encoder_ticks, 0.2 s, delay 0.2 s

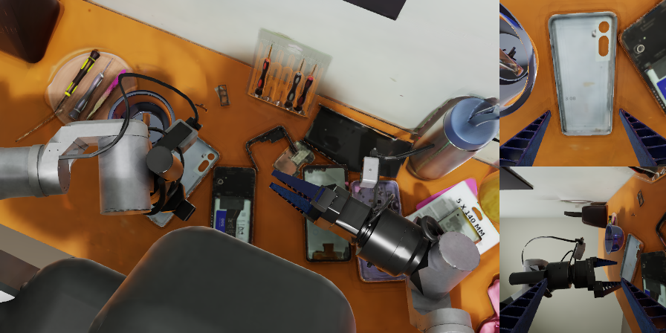R joints -18 -28 29 -69 -133 66 -118, 305 7 142, 18 98 0, 0 0 -100, 102. L joints -21 51 -48 -125 36 86 42, 232 192 30, 12 -2 -99, -25 -97 -1, 93. Camera 119 -25 1105, 19 8 -98, 39 -92 0
1846,1724,2373,1260,533,2804,705,102,1812,2628,1505,631,2454,3030,2522,93

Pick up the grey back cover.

1846,1724,2373,1260,533,2804,705,103,1824,2615,1493,668,2433,2994,2531,62
